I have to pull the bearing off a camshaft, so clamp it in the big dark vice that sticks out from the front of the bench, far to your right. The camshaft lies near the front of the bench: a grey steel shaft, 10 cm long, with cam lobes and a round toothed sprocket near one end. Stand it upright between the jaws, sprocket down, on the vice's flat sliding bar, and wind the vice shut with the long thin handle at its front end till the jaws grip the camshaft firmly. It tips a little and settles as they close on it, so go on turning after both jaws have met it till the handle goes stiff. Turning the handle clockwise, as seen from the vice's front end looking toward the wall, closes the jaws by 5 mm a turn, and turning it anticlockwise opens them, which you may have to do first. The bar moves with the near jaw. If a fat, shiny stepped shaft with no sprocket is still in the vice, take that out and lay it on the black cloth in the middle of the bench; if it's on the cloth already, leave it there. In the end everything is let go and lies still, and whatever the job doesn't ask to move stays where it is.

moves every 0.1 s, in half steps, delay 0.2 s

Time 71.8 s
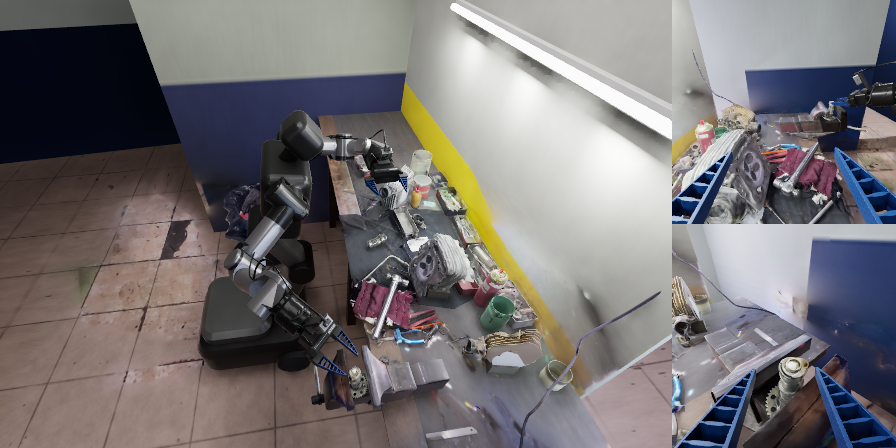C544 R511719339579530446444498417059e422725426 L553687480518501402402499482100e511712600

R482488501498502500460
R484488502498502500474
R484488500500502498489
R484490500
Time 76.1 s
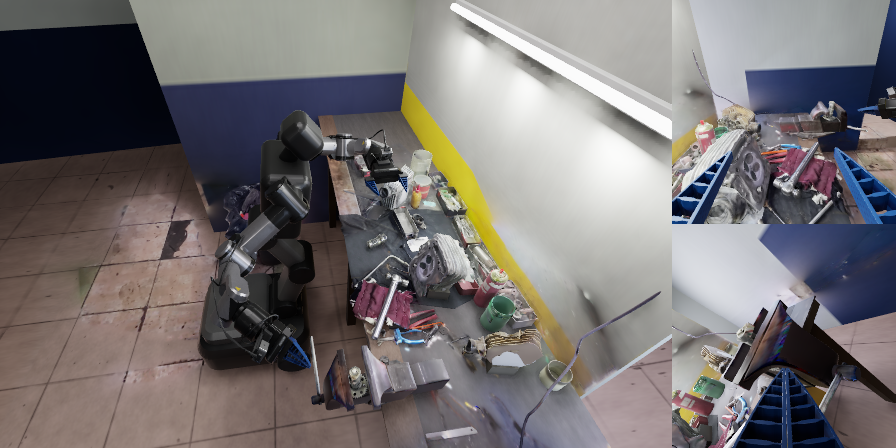C544 R483729343582526449448572455000e411729439 L553687480518501402402499482100e511712600

R473618519593512444500e522538505
R476616525593514442500e525540508
R482594526578512450500e523536507
R491560519549508466500e516524504
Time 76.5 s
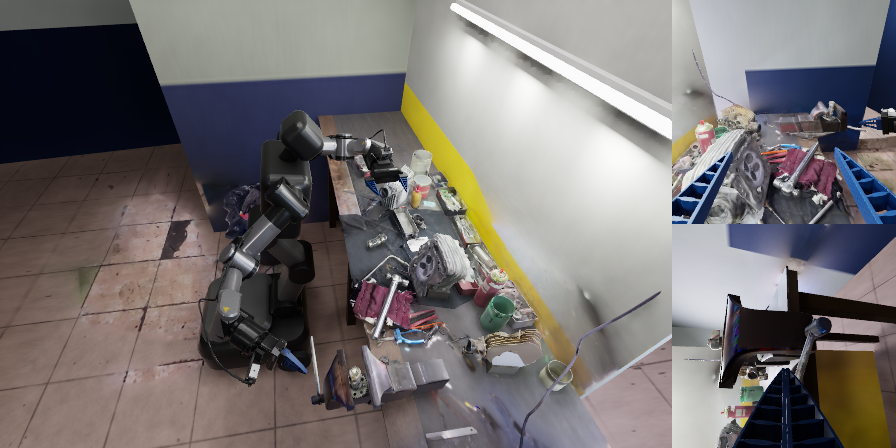C544 R479747345587525457474597504000e413734439 L553687480518501402402499482100e511712600

R497526508520502487500e508510501
R502506502
R502496498
R506492497
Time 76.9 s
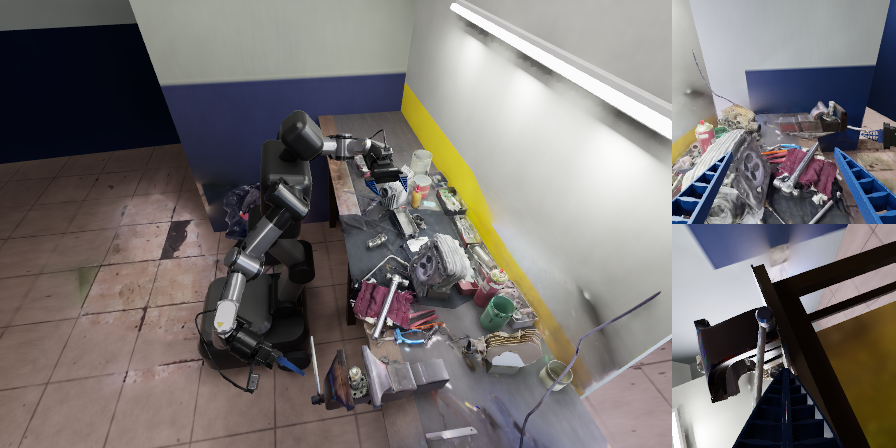C544 R476759349589521460494593535000e416738440 L553687480518501402402499482100e511712600

R506492497
R506492499
R504494499
R502496498
hold
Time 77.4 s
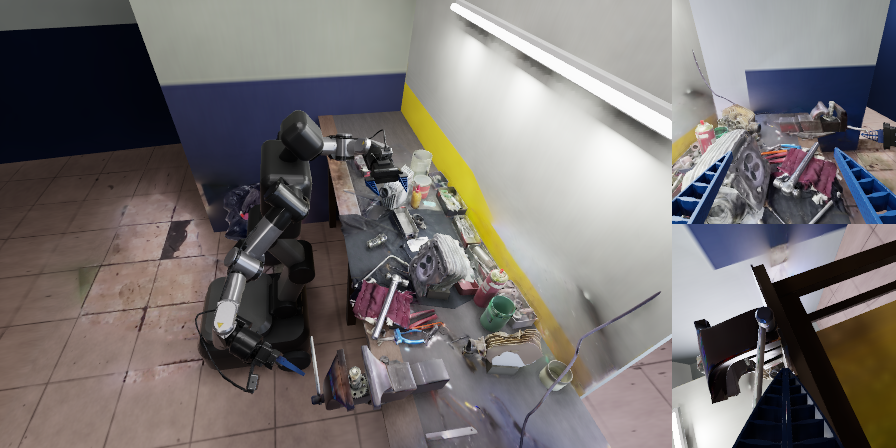C544 R477758349589521460494594535000e416738440 L553687480518501402402499482100e511712600

hold
hold
R512502498
R523502495
R531504494
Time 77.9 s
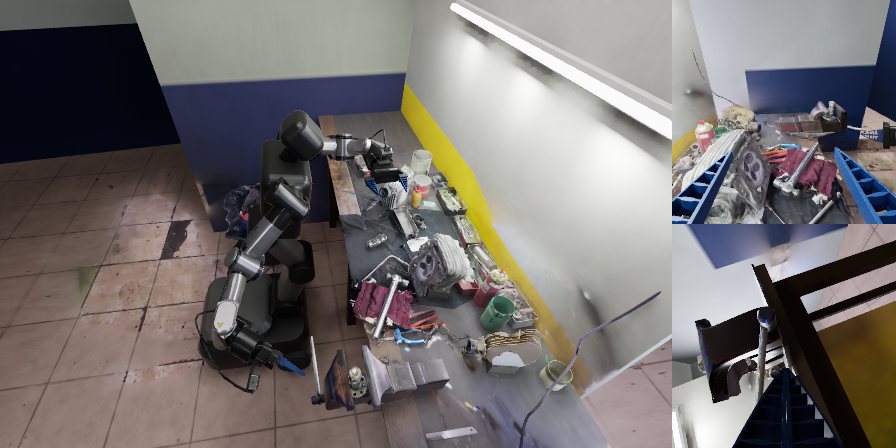C544 R477758348589520460494594534000e417738440 L553687480518501402402499482100e511712600

R531506494
R531506494
R531506494
R533506494
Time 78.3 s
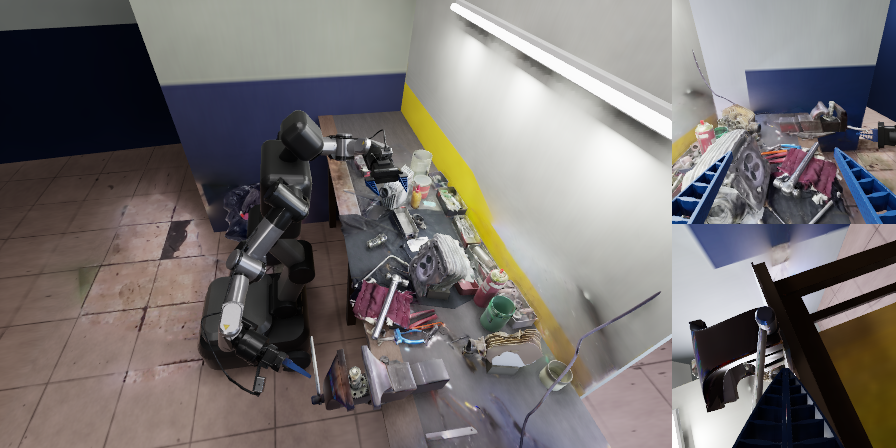C544 R482758347589520460494594534000e419739439 L553687480518501402402499482100e511712600

R533506494
R523504497
R513490496
R505480493
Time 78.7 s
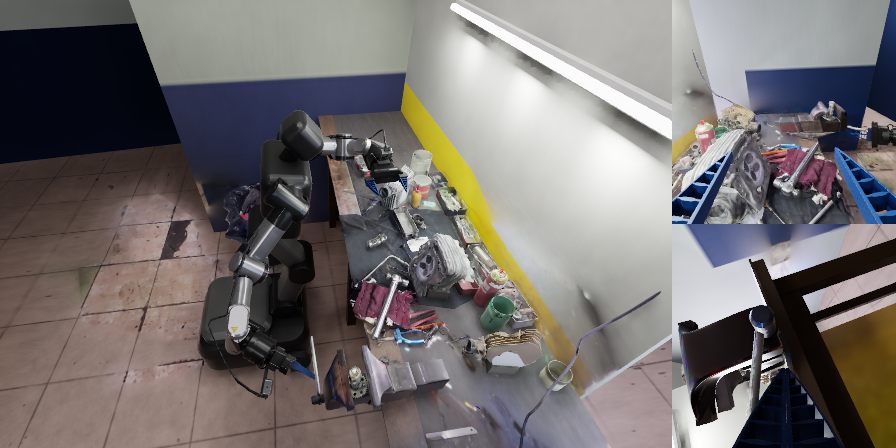C544 R488759345589520460494594534000e421740437 L553687480518501402402499482100e511712600

R503472490
R499472490
R501468490
R506462489
